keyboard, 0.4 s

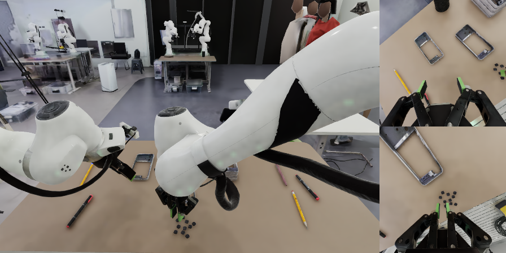R -38 538 456, 1 100 0, 87 0 -50, 16. L -227 475 576, 19 87 45, 84 9 -53, 81. Camera 585, 0 46 89, 100 0 0

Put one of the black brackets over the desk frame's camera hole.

R> a8 f1 s28 e5 j1 x1
